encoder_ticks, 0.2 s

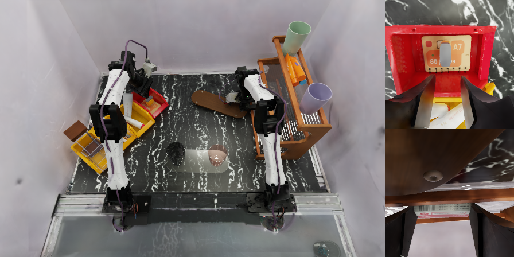R joints 10 148 132 -72 18 -84, 508 -313 29, 9 -30 -95, 100 6 7, 70. L joints -1 133 128 -63 18 32, 513 260 117, 36 -31 -88, -61 -79 3, 32. Camera -176 2 947, 50 2 -86, 0 -100 -2
2156,3728,3551,1226,2250,1088,70,2039,3564,3509,1331,2247,2417,32

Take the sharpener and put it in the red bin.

2196,3687,3603,1182,2253,1166,29,2039,3525,3506,1299,2297,2342,32
